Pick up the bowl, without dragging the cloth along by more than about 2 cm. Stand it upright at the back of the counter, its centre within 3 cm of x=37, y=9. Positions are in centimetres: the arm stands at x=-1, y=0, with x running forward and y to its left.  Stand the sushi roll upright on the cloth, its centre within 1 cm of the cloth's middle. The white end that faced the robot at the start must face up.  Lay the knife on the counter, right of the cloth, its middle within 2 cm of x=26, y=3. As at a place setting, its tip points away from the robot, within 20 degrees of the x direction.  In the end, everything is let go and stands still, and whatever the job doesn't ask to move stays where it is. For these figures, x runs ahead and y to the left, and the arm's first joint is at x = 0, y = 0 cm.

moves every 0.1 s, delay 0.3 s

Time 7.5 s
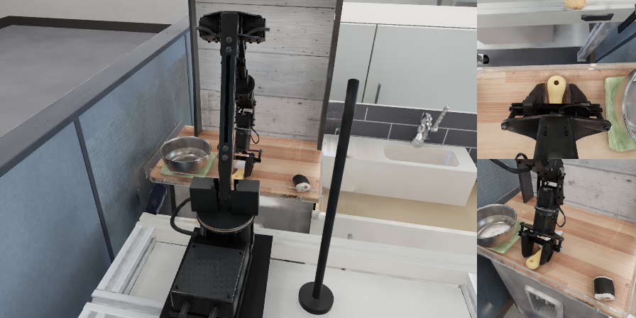C533 R501625424490587451403501523038

hold
R495480501502499500500
R490461502503498500500
R479460509514499499500
R470468516524500498500
R466473517526500498500
R466475515526500499500
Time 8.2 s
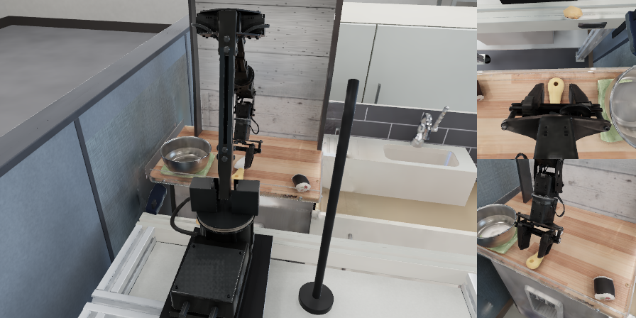C533 R500616425490589455402500522039

R471486511521500500500
R475495508517499500500
R485505503508499500500
R493512499
R497508499
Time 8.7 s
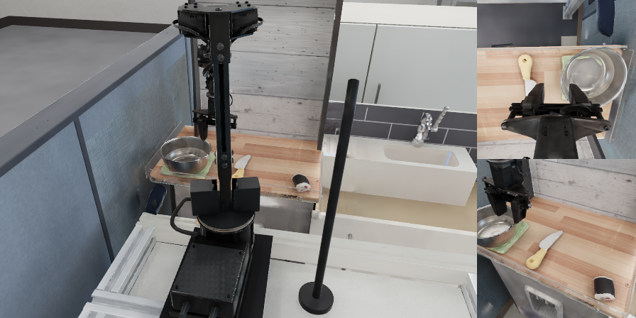C533 R486606433494600496403495522039

R497504498
R497501499
R497500499
R497500499
R497500499
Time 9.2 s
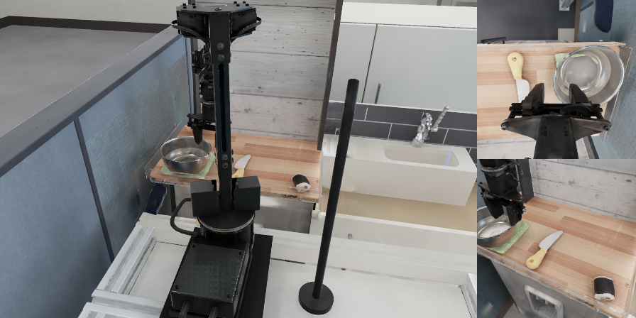C533 R484609434494600500402494521039

R497500499
R498500499
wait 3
R501510500501501501500
R501520501
R502522500
R503519500499501501500
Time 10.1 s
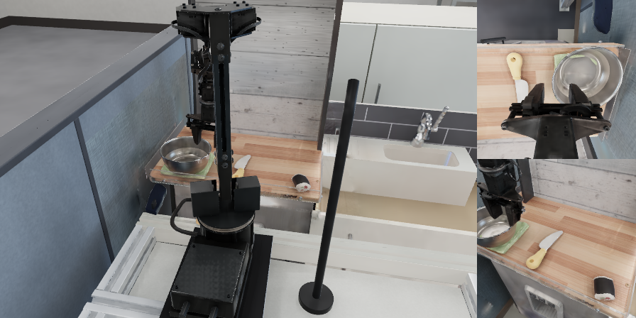C533 R483609434494600501402494521039

R502514499
R502511500500501500500
R502506501501501500461
R502502500500501500461
R502500500500501500475
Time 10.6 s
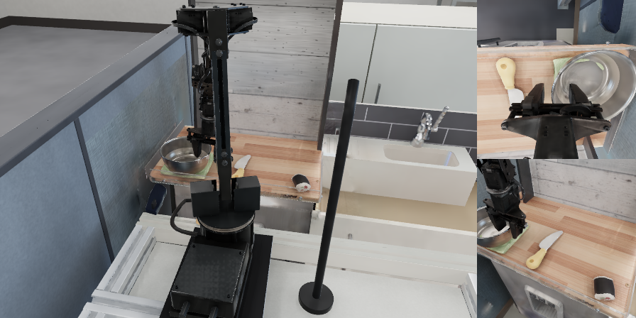C533 R483618434493600501403493522039

R502500501500500500494
R502500500500500500494
R501500500500501500494
R502492502
R502483503
R502478504502500500494
R501475505503500500494
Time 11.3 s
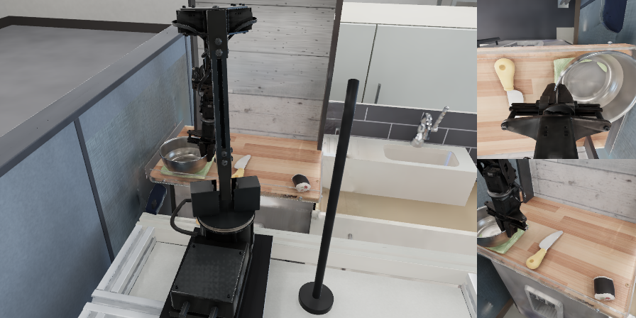C533 R483619434493600502403493522007

R501483505
R502492504
R502497503
R502497503
R502497502
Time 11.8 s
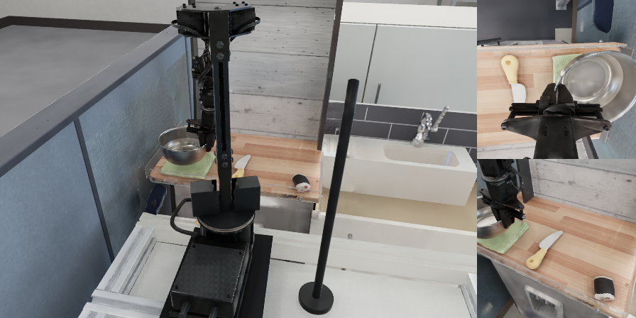C533 R483612434492600501403492522007

R502497502
R501498502
R501498502
hold
hold
hold
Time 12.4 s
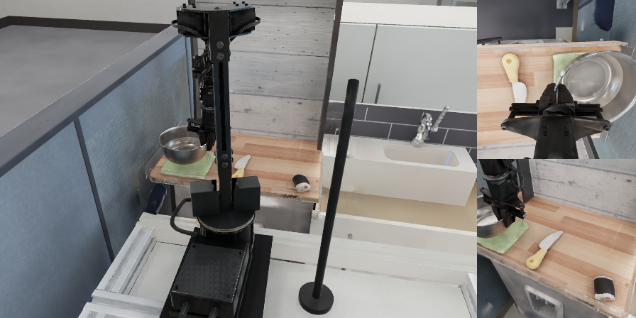C533 R483612434492600502403492522007

hold
R509502509500507499494
R519503519500515500494
R525504524499518500494
R525506524498518500494
R524507523499517500494
R524506522499517500494
R515505513499510500494
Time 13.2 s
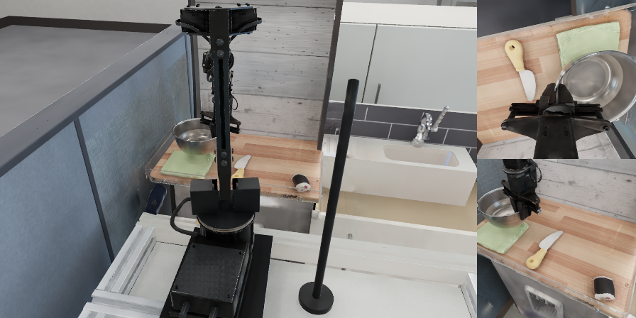C533 R491611442493600504409492542007

R512507511499508500494
R511509512499509500494
R512509512499509500494
R510508509499507500494
R505509504499503500494
